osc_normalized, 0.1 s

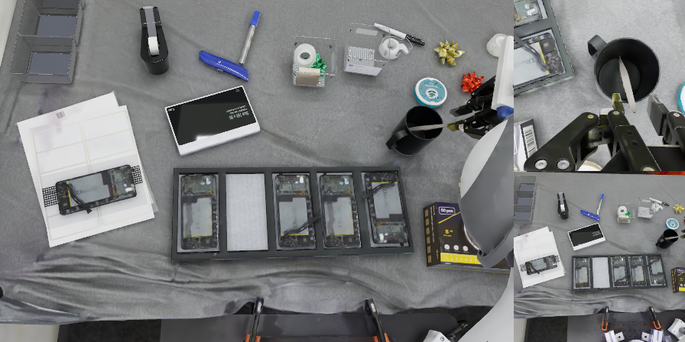R 552 -275 154, 17 42 -89, 94 -33 2, 31. Camera 154 182 899, 35 -7 -93, -1 -100 7

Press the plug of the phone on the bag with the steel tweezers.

[0.002, -0.020, 0.000, 0.005, 0.001, -0.010, 0.27]
